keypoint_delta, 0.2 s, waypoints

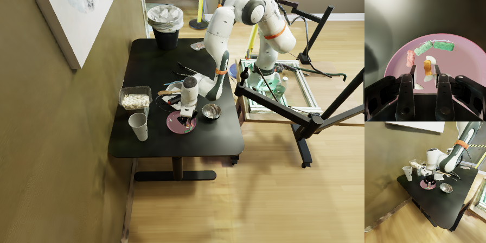R 32 1014 747, -3 100 3, -84 -1 -54, 32. Camera 1037, 0 80 60, 100 0 0

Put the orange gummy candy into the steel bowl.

R497508498502500501494499496
